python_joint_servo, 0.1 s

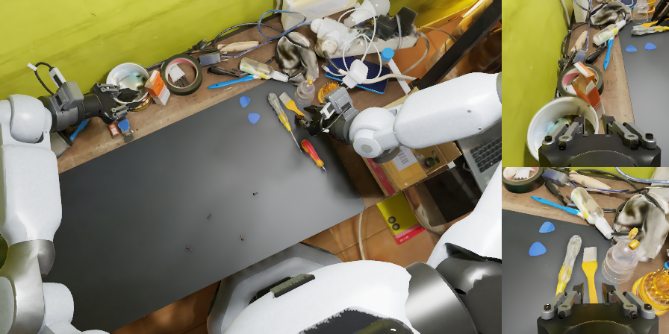R joints -136 -35 55 116 110 7 26, 445 -242 14, 56 15 -82, 26 -97 0, 28. L joints 4 -58 26 -51 -14 0 68, 635 108 73, 12 -70 -70, -99 -4 -13, 26. Camera 156 42 1123, 19 -9 -98, -44 -90 0
right.servo_j([-2.382, -0.615, 0.963, 2.030, 1.916, 0.121, 0.450])
right.gripper.move(0.028)
left.servo_j([0.064, -1.005, 0.450, -0.883, -0.242, 0.002, 1.187])
left.gripper.move(0.026)

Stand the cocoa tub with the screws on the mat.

right.gripper.move(0.027)
left.servo_j([0.077, -1.012, 0.452, -0.874, -0.241, -0.010, 1.179])
left.gripper.move(0.021)
